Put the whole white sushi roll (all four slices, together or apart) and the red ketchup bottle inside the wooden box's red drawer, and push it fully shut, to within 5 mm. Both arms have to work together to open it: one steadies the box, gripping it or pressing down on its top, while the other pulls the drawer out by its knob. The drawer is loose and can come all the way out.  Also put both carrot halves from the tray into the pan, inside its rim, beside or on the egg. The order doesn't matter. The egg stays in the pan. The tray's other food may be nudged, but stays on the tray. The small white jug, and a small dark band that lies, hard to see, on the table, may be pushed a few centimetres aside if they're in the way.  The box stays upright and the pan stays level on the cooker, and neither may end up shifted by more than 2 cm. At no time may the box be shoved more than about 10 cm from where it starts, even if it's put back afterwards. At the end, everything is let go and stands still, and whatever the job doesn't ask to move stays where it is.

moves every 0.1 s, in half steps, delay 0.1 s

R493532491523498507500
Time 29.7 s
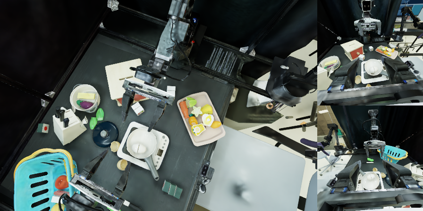C575 R481611264463510408407505537069 L468623244544516588590496456069

R484564479549496512500
R481576478563492515500
R482574480563488515500
R482570491563486515494
R482564497563484515494
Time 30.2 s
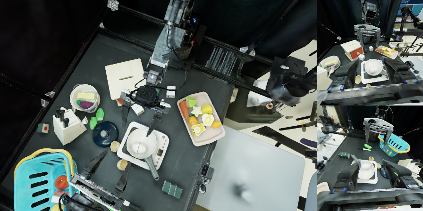C575 R478628261466543416406483529068 L468623244544516588590496456069

R484558509563482513495
R485554516563480509500
R489548524561480504500
R491542529561478504500
R492532538559476501500
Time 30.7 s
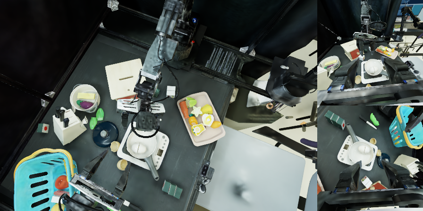C575 R476645267474580447406467497063 L468623244544516588590496456069

R493528542560474499500
R494518549559472497495
R495510552560472495495
R498500555559470492495
R501494558558470488500
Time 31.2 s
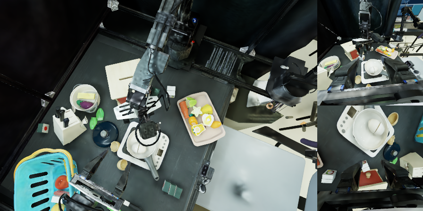C575 R476652278484597482409478465058 L468623244544516588590496456069

R503482561557470485500
R503474561556472481500
R501474537535482488500
R499480515515494495500
R496484499
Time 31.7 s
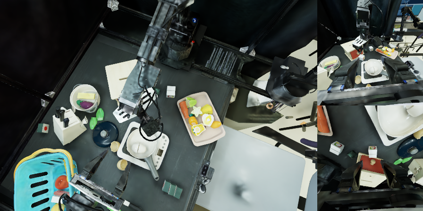C575 R477651291496598518417507444057 L468623244544516588590496456069

R497488492
R497488492
R497486492
R498490495
R499492497
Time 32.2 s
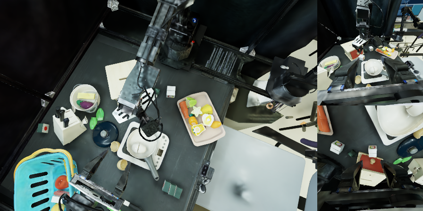C575 R477650290496598519417507444057 L468623244544516588590496456069

R501494498
R501496498
R501496498
R498496499
hold
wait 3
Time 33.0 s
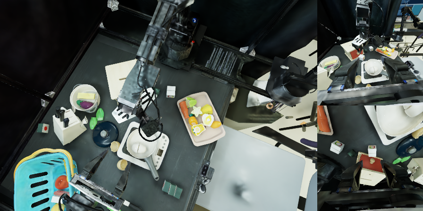C575 R476649290495598518418506444057 L468623244544516588590496456069

hold
R495530496503496503500
R492560493507494505500
R494594504507494503500
R499612519506496500500
R502598524
R502576522
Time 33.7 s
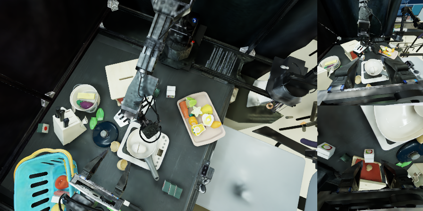C575 R474664289491598518420503440057 L468623244544516588590496456069

R503548520505502498500
R506530519507502498500
R504520517507502498500
R505518515505502498500
R508516514506502496500
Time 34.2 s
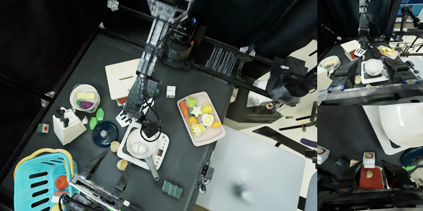C575 R473667290491598518420503440057 L468623244544516588590496456069

R507516515506502496500
R504514512
R503508508
R500504504
hold
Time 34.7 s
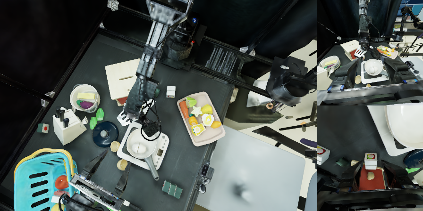C575 R474669292492598520419506441057 L468623244544516588590496456069

hold
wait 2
R502500501500500500464
R500502500500500500464
R500500500500500500477
R500500500500500500484
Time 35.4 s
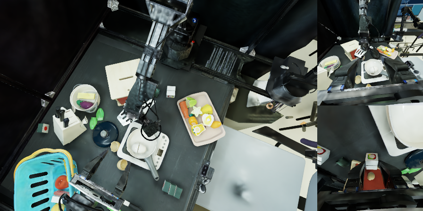C575 R474670292493598520419506441037 L468623244544516588590496456069

R500500500500500500484
R500500500500500500484
R511474487
R522450476
R553426473497508503490
R581414473494514504490
R604430501493528506490
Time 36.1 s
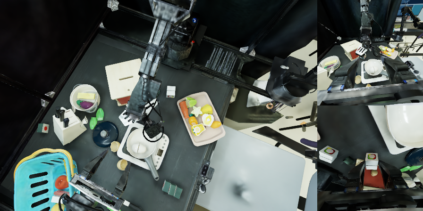C575 R480664291494597523416508446037 L468623244544516588590496456069

R613450528493538506490
R607470562496544505490
R597482582496546505490
R576494599496546505490
R563502610496546505490
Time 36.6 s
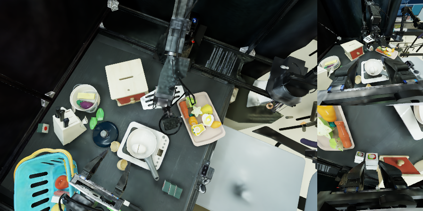C575 R502656302497597522403503477037 L468623244544516588590496456069

R548504604497540503490
R540506592497534503490
R530506567499524502490
R522506549499516502490
R514504525499508502490
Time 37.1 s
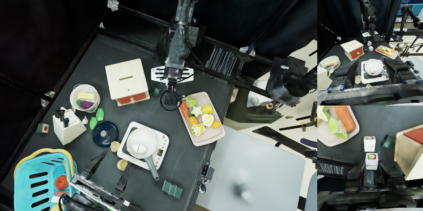C575 R511657322501598521400500506037 L468623244544516588590496456069

R507502509
R504500500
hold
hold
hold
hold
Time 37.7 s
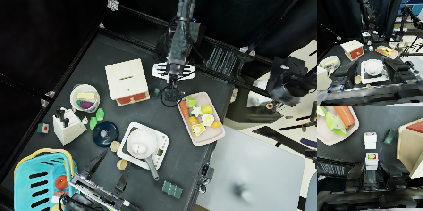C575 R512657324501598521400499509037 L468623244544516588590496456069

hold
hold
hold
R500524500501496498490
R500548500
R501558498500494500490
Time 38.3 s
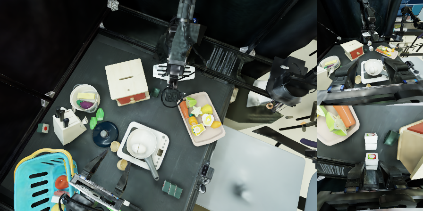C575 R512659324501598521400499508037 L468623244544516588590496456069

R499556497500494500490
R500544494
R499534491
R500518496
R500508500
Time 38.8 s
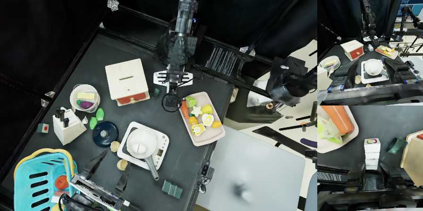C575 R512669322501598520400500506037 L468623244544516588590496456069

R497504501502498501514
R499504502502498501512
R499502502500498500509
hold
hold
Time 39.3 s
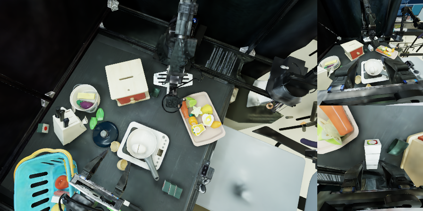C575 R512669322500598521400499505047 L468623244544516588590496456069

hold
hold
R496454500500502500500 L527522530480502501500
R491406501497504501500 L554542561459504501500
R470388495481520510505 L566554585447498504492
R450394492463536518505 L561560592443494508492
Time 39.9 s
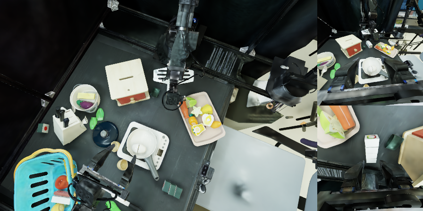C575 R511661323500598520400499506048 L473629250544531584590489457067

R433408492455546523506 L547564595446482512490
R426414493453548527500 L530562601451474518494
R417428494453548527506 L514556599459464519493
R410440494453546527500 L501548599465456523495
R397458495453548527506 L485532595478450524494
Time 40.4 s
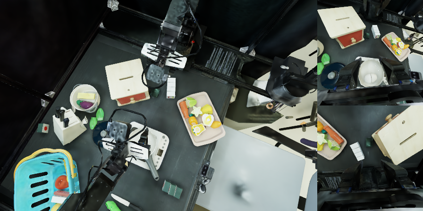C575 R497643323484598490409489540057 L480645270524567570597483482054

R391472499454548525500 L478522592484446524500
R388482502454548525506 L471508583495446524495
R386486502454548525500 L469496576502446522500
R397490501457542522505 L482484549506466513500
R408490499462536520500 L495476526506484507500
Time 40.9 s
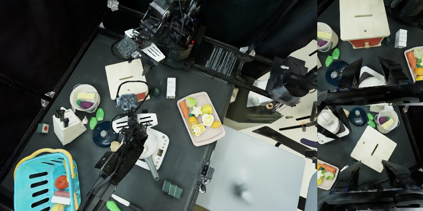C575 R474637323458585468431493572066 L474654287485576563597500523047

R432494500473528515500 L501472513506496500500
R451496499481520510500 L505472508507500498500
R473500498490512505500 L508472507507500498500
R485500499494506500500 L506472507507500498500
R492502499 L504476506
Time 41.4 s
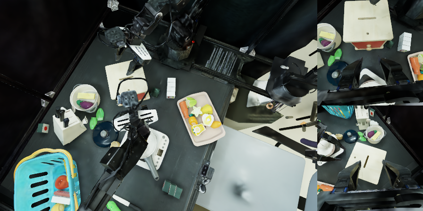C575 R462636323444574463444499583068 L474654289480575563596502527047

R494502500 L502480505
R494502500 L503480503
R494500498 L501484503
R496500500 L502490501
R496498499 L500496500
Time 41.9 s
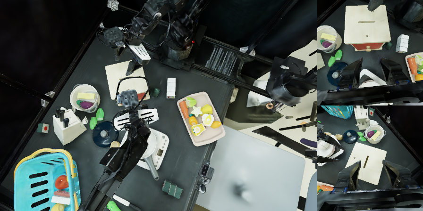C575 R462636324445575463444500583068 L474652289481574564596501527047

R496496499
R496496499
R496496499
R496494499
R499496497
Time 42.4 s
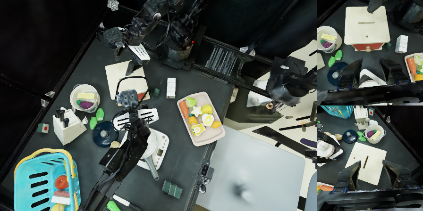C575 R462637324445575463445501583068 L474651289481574565596501527047

R499496497
hold
hold
hold
R498504512500502500464 L489530534
R493508525499504502464 L477562566
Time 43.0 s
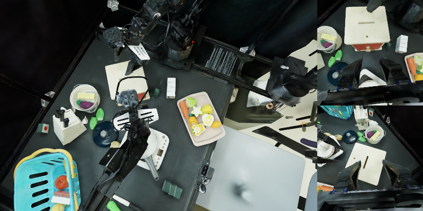C575 R461636324445575463445501583062 L475651290482573565596500527047

R491514535500506500477 L471572564
R495520541501508498495 L464566549495498502500
R498522540501506498500 L474544541
R498524540501506498500 L481532544
R498524540499508497500 L479526550
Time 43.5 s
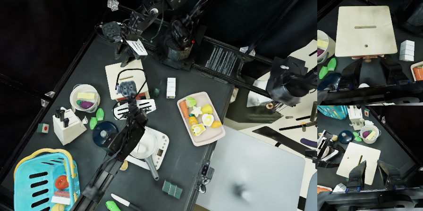C575 R459637330442573465447499585033 L472659301483573566597499526047

R498526540500508496500 L471522553
R501536526500504496500 L467520552
R506546513 L463518548
R509554504 L464516533
R509556504 L466514521
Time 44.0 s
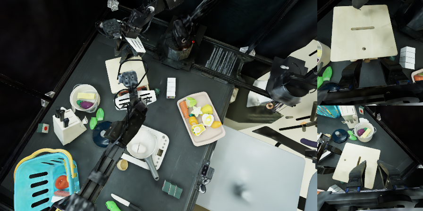C575 R457642336441573466450499586033 L473660310484574565597499525047

R510542502 L469514514
R509526504 L468514511
R512518502 L468516511
R512518502 L468516511
R512518502 L468512511
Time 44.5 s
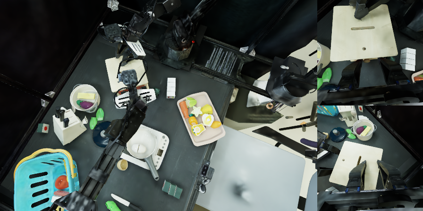C575 R457646335440573466450500587033 L472660310484574565597499525047

R512518502 L470514510
R511516504 L470512510
R512518502 L470512510
R512514502 L470512510
R511514504 L470514510
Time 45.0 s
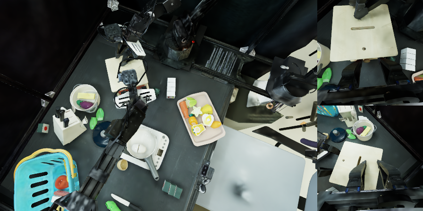C575 R456646335440572466451500587033 L472660310484574565597499525047

R510514502 L470514510
R509514504 L470514510
R509514504 L470514510
R509514504 L470514510
R510514502 L469514509
R510514502 L470514510
R510514502 L470514510
R509514504 L470514510
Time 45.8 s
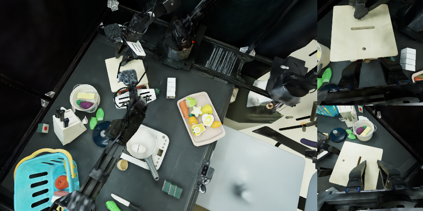C575 R456646335440572466450500587033 L472660310484574565597499525047

R509512504 L470514510
R510514502 L470512510
R510514502 L470514510
R509514504 L477514500493496502500
R509514504 L480512490487494499500
R510514502 L482514491489494500500
R510512502 L489514494494496500500
R509512504 L497512497496498500463
